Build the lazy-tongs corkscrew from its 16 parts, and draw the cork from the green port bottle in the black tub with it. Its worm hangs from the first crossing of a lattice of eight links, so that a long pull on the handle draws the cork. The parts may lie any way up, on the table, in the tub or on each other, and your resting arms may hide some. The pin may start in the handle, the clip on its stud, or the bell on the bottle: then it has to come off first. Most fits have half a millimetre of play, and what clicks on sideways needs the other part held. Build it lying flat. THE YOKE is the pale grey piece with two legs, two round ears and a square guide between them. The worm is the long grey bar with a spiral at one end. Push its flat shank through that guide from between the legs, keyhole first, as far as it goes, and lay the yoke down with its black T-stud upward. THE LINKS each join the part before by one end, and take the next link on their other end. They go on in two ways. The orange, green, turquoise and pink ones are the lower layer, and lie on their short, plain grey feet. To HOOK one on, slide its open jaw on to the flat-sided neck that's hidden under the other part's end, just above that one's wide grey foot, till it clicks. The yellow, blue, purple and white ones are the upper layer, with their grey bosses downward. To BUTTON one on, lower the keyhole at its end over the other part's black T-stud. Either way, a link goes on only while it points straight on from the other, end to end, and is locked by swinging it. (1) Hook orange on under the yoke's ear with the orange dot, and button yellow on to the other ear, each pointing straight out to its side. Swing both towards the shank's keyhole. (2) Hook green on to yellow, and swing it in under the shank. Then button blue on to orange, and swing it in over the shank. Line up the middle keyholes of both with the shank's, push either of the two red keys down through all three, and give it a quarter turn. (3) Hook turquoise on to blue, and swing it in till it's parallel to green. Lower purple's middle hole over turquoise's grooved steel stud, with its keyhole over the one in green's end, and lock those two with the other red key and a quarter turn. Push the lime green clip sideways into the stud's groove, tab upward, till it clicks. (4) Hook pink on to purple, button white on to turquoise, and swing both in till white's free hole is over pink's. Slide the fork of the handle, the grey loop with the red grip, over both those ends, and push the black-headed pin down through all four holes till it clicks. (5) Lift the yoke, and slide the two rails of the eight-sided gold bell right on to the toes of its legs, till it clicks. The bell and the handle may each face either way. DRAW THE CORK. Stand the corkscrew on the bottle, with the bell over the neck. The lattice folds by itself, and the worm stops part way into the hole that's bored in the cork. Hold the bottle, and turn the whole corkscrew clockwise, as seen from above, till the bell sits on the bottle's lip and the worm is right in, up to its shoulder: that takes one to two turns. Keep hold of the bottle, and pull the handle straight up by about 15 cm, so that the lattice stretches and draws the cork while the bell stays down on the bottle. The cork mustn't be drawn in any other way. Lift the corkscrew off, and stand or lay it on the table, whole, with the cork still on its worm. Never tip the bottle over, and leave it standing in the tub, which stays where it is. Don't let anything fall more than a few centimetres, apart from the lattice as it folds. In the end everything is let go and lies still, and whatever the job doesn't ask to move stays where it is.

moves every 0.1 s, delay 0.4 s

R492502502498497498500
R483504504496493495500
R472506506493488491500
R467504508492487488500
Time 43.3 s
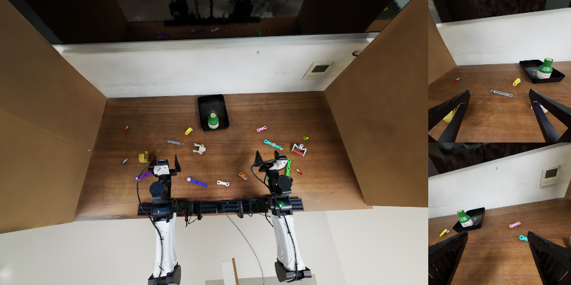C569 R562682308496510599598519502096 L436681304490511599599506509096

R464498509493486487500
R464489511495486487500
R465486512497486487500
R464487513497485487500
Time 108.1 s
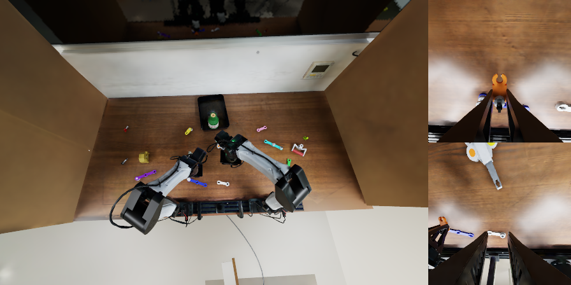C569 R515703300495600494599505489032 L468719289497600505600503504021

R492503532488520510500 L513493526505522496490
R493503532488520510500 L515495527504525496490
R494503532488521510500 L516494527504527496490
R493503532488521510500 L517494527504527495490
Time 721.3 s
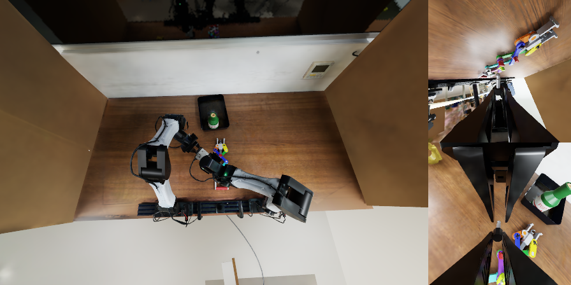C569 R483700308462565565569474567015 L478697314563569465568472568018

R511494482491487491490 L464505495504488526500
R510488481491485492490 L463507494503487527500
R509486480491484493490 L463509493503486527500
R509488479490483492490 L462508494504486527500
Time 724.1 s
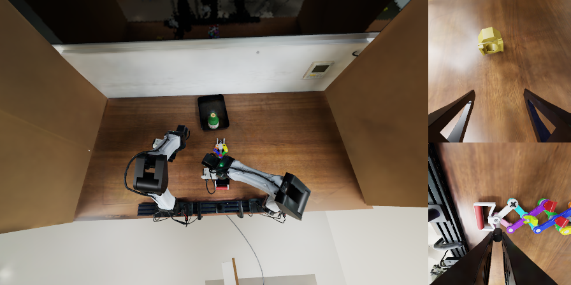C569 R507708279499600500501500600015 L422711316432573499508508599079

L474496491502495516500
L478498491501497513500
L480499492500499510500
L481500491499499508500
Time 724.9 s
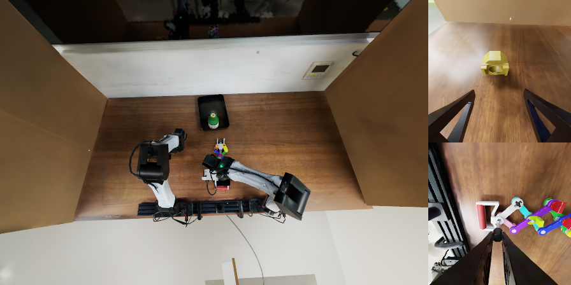C569 R507710278499600498500502600015 L409714317415553495492497600079

L488498488494501506500
L490497490495501506500
L491497490496500506500
L491496489496500506500
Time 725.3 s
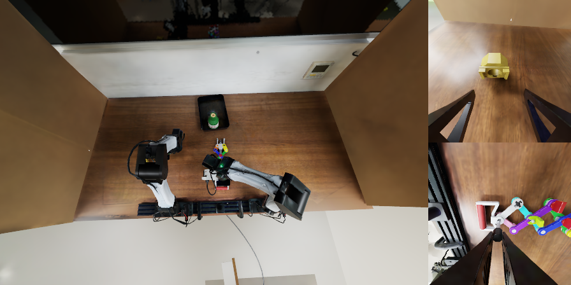C569 R507710278499600498500502600015 L406716317415552495492496600079

L491496489496500506500
L493496492497500505500
L496496497499500504500
L498497499
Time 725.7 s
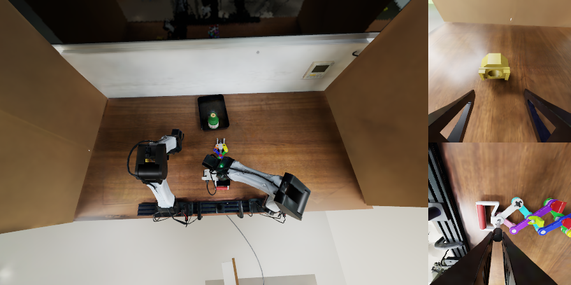C569 R507710278499600498500502600015 L405716316414552495492497600079

hold
hold
hold
hold
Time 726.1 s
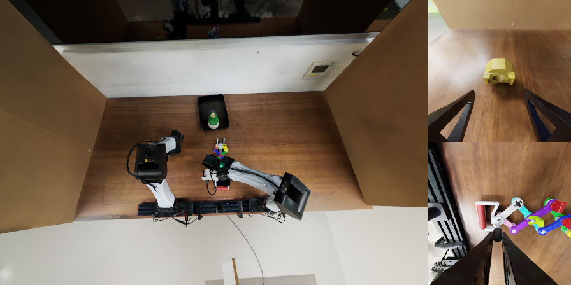C569 R507710278499600498500502600015 L404715314412547494493500600079

R500500501501500499490
R499500501
R499501502502500498490
R499501503503500497490
R499502503502500497490
R499503503502501498490
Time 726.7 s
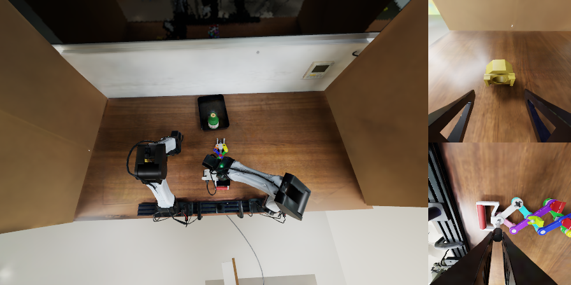C569 R507709278499600498500502600015 L403715314412546494493500600079

R499504503
R499506503
R500507502
R501508502500502497490
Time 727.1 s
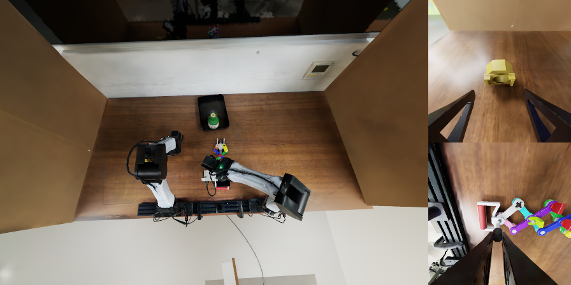C569 R507709277500600500498500600015 L403715314412546494493500600079

R503509501500502497490
R503510501499502497490
R503511500499502496490
R503511500499502496490
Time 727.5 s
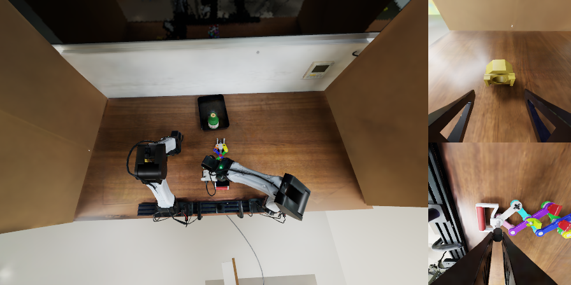C569 R506709278498600501498499600015 L403715314412546494493500600079

R503512500499502496490
R504512500499502496490
R504512500499502496490
R504512500499502496490
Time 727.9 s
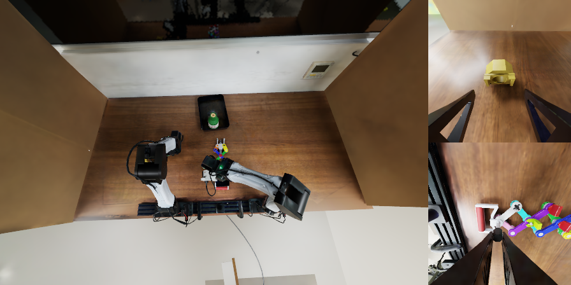C569 R506710278498600501498499600015 L403715314412547494493500600079

R504514500499502496490
R504515500499502496490
R505515499499502496490
R506515499499502496490
R506515499499502495490
R506515499499502495490
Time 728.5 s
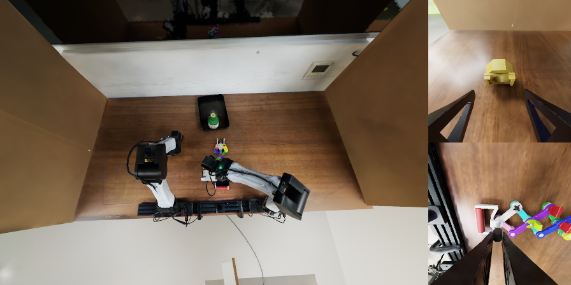C569 R505711278498600501498499600015 L403715314412547493492500600079

R506515499499502495490
R506515499499502495490
R506515499499502495490
R506515499499502495490
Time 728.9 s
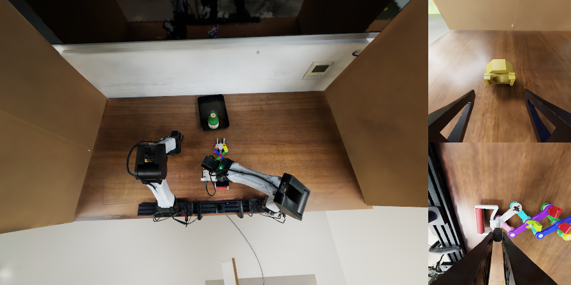C569 R505711278497600502498498600015 L403715314412547493492500600079

R506515499499502495490
R506515499499502495490
R506515499499502495490
R506515499499502495490
R506515499499502495490
R506512499498502495490
R505509499498502494490
R505506500498502494490
R504502500498502494490
R502501501499502495490
R501500502499503496490
R499498503499503497490
R499497504500503498490
R498497505
R498498506
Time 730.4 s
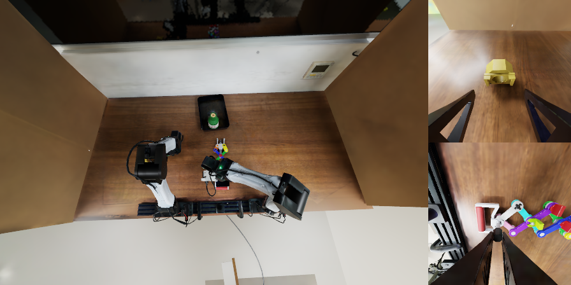C569 R506711278500600501498499600015 L403715314412547493492500600079

R498498506
R498498505
R498498505
R498498505
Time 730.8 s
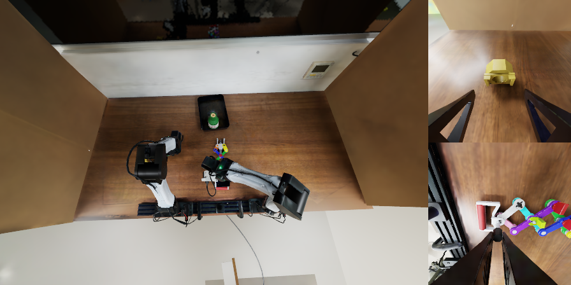C569 R507710277501600500498500600015 L403715314412547493492500600079

R498499505
R498500504
R500501502
hold
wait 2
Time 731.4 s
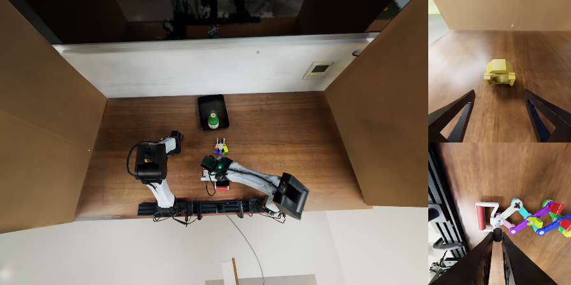C569 R506710278501600500499500600015 L403715314412547493492500600079

hold
R501500500
R502500500
R503500500501501500490
R502500500
R502500499
R502501499
R502501499
R502502498
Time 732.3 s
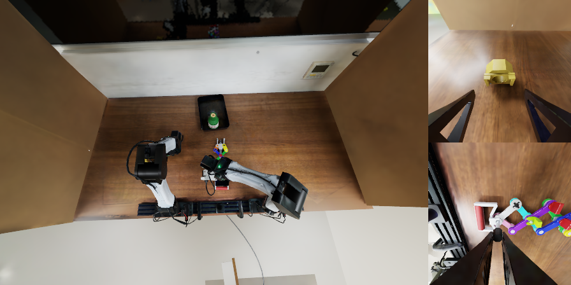C569 R506710278502600501500499600015 L403715314412547493492500600079

R503503498
R503504498
R503505498
R503505498
R503505498
R503505498
R503505498
R502503498
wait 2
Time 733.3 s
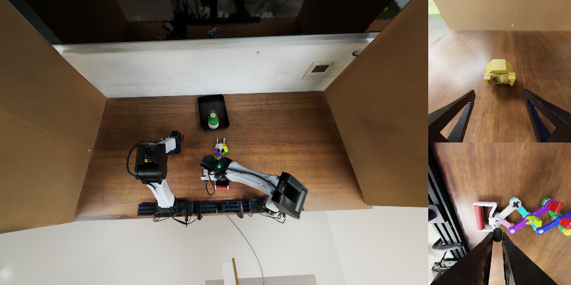C569 R507710279502600501501499600015 L403715314412547493492500600079

hold
hold
R499500500500501500490
hold
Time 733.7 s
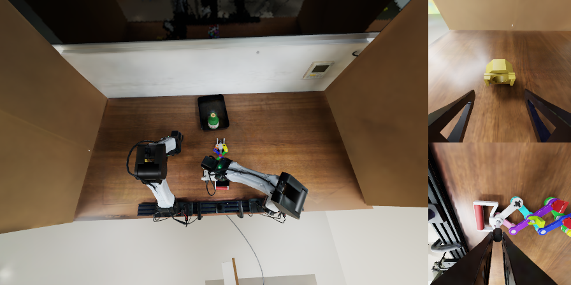C569 R507711278503600501501499600015 L403715314412547493492500600079

R498500501501502501490
R498500501
R498500501501503500490
R499500501
R499501501
R498502501
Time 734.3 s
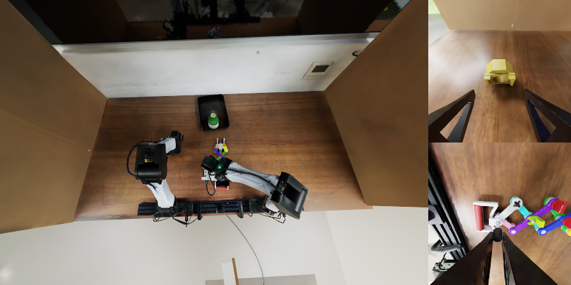C569 R507711278502600501502499600015 L403715314412547493492500600079

R499503500
R499503500
R500504499
R500504500
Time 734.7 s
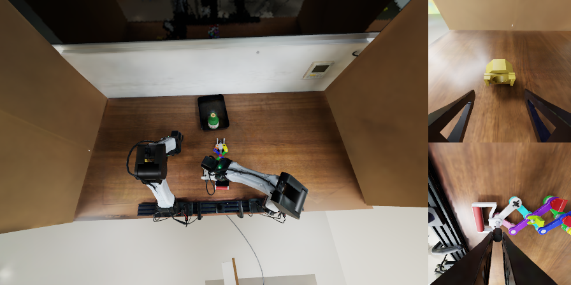C569 R507711279502600502504498600015 L403715314412547493492500600079

R500505499
R500504499
R500504499
R500503499
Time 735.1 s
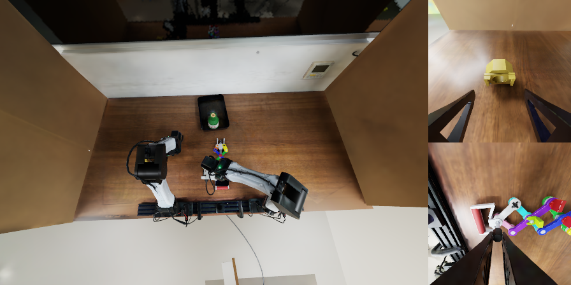C569 R507712279501600502505498600015 L403715314412547493492500600079

R500503499
R500503499
R500503499
R500503499
R500503499
R500503499
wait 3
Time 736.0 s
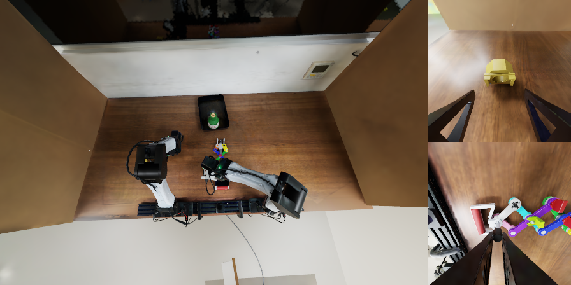C569 R507712279502600502505498600015 L403715314412547493492500600079

R500502500
R501502500
R501503500
R501502500
R501502500
hold
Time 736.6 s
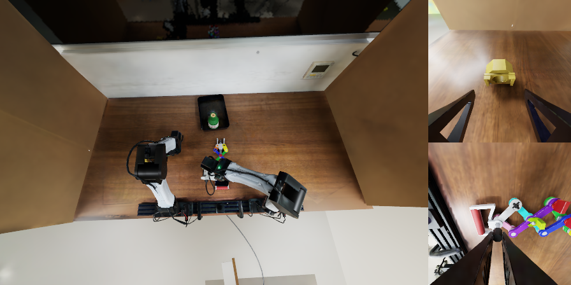C569 R507713279502600502505498600015 L403715314412547493492500600079

hold
hold
hold
R500501500499497500490
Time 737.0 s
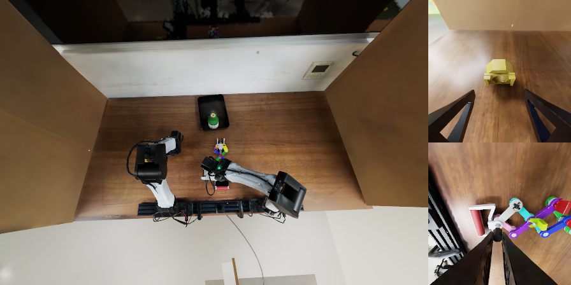C569 R507714279502600502505498600015 L403715314412547493492500600079

R500501500500494500490
R501501499500492500490
R501500499500490500490
R500500499500492500490
R500500500500494501490
R500501500500496501490
R500501500500497500490
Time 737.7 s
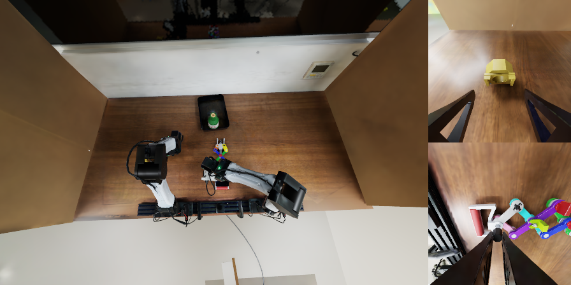C569 R507715279502600502502498600015 L403715314412547493492500600079

R499501500
hold
R499502500
R499502500
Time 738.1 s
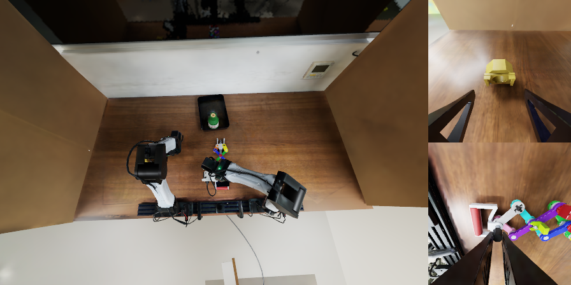C569 R507715278502600502498498600015 L403715314412547493492500600079

hold
hold
hold
hold
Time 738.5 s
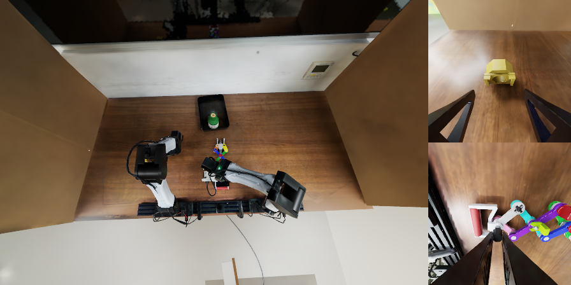C569 R507716278502600502498498600015 L403715314412547493492500600079

R500501500
R500501500
R500502500
R500502500
R500502500
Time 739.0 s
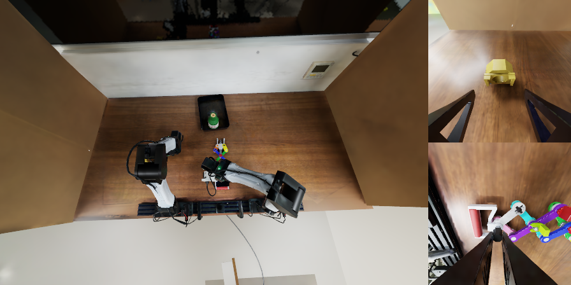C569 R507716279502600502497498600015 L403715314412547493492500600079

R500502500
R500503500
R500503500
R500504500
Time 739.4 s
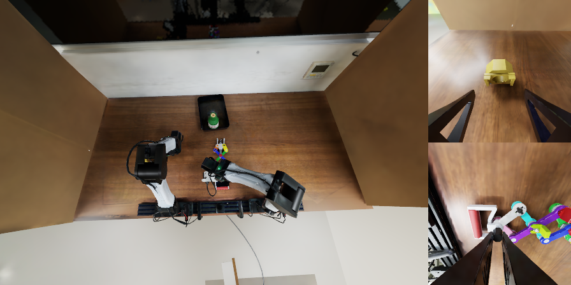C569 R507716279502600502496498600015 L403715314412547493492500600079

R500503500
hold
hold
hold
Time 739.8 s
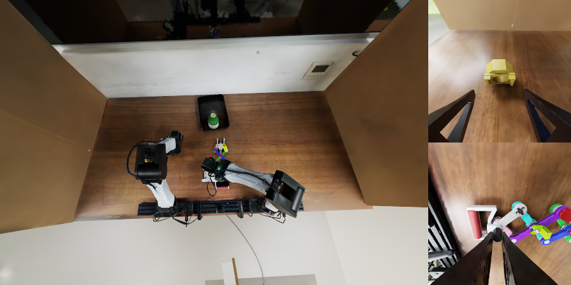C569 R507717279502600502495498600015 L403715314412547493492500600079

hold
R500502500
R501502499
R502503499
R502503498
R503504498
R504505497
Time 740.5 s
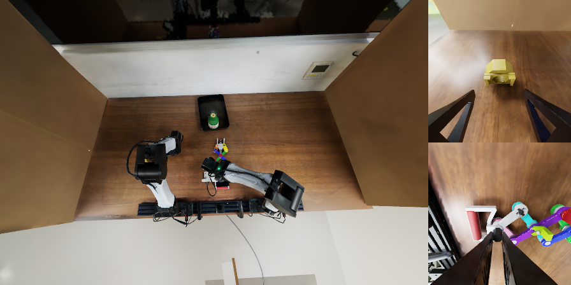C569 R507718279502600502495498600015 L403715314412547493492500600079

R505506497
R505507496
R505506496
R505506497
R505506497
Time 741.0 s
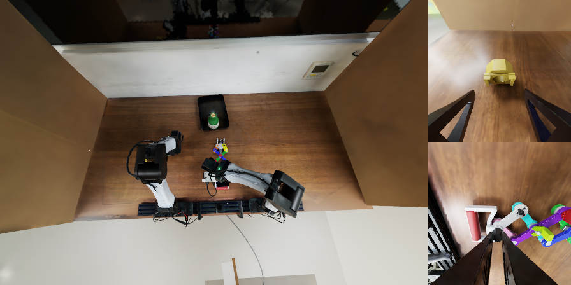C569 R507718279501600503495497600015 L403715314412547493492500600080

R505506497
R505506497
R505506497
R505506497
R505506497
R505506497
R505506497
R505506497
R505506497
R505506497
R505507497
R505506497
R504505497
R503503498
R502502499
R501501500
R500499500
R499498501
R499498501
R498498502
R498498502
R498498502
R498498502
R498498502
R498498502
R498498501
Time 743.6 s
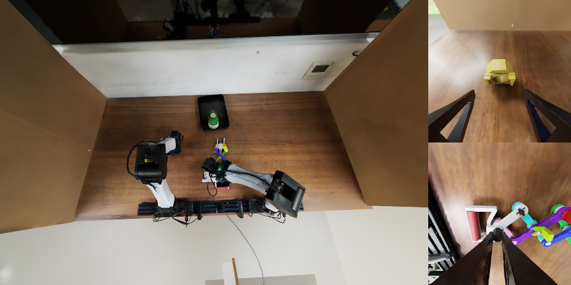C569 R507718279501600503495497600015 L403715314412547493492500600080

R498498501
R498498501
R498498501
R498498501
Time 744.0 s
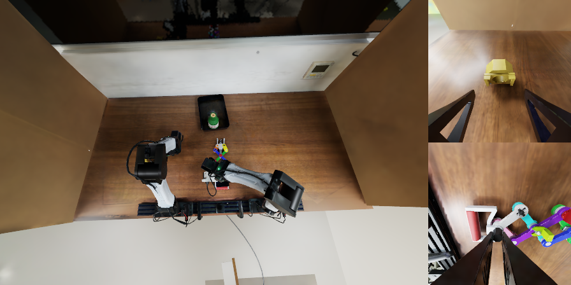C569 R507718279502600502495498600015 L403715314412547493492500600080

R499498501
R499498501
R499498501
R499498501
R499498501
R499499501
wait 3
R499497500
R499495500
R499493500
R500493500
R500494500
R499495501
R499495501
R499496501
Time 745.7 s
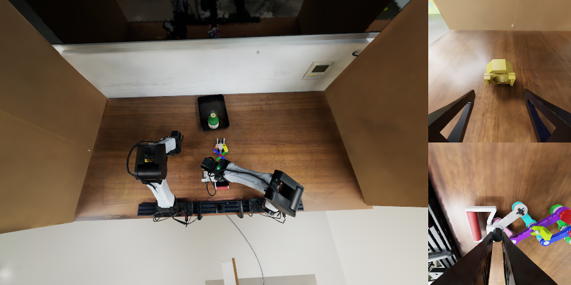C569 R506717279503600502495498600015 L403715314412547493492500600080

R499496500
R499496500
R499496500
R499496501
R499497501
R499498501
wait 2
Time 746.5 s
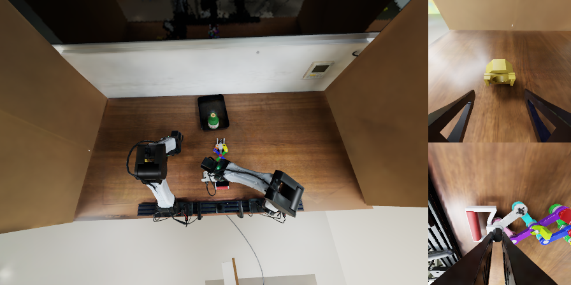C569 R507716279503600502495498600015 L403715314412547493492500600080

hold
R500502500
R500504500
R500505499
R501507499
R502507499
R502507499
R502507499499500499515
R503507498499500499515
R503507498499500499513
